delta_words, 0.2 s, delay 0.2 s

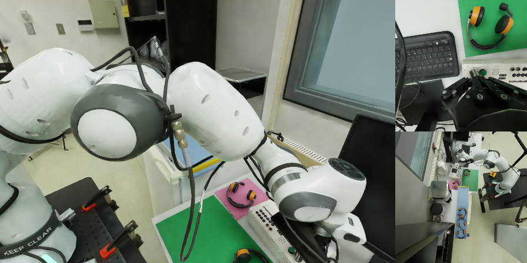R 295 607 312, -1 100 1, -39 -1 92, 0. Camera 697, -1 50 87, 100 1 0

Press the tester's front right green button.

R left 12 up 29 away 5 ccw 2 open 1
